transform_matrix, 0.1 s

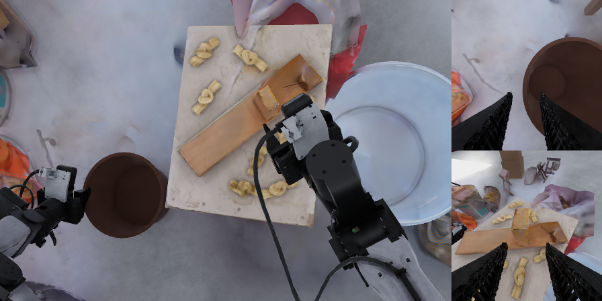R 427 23 527, 70 49 -52, 53 -85 -8, 61. L 317 527 179, 46 -14 -88, -20 -98 6, 44. Camera 299 -6 1300, 10 16 -98, 2 -99 -16
right matrix: 0.475 0.528 0.704 0.427 0.215 -0.845 0.489 0.023 0.853 -0.081 -0.515 0.527; gripper: 0.061
left matrix: 0.868 -0.198 0.455 0.317 -0.149 -0.979 -0.142 0.527 0.474 0.056 -0.879 0.179; gripper: 0.044

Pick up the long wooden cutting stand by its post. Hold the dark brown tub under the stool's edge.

right matrix: 0.472 0.535 0.700 0.441 0.218 -0.841 0.495 0.036 0.854 -0.081 -0.514 0.530; gripper: 0.052
left matrix: 0.881 -0.163 0.444 0.321 -0.111 -0.984 -0.141 0.522 0.459 0.075 -0.885 0.146
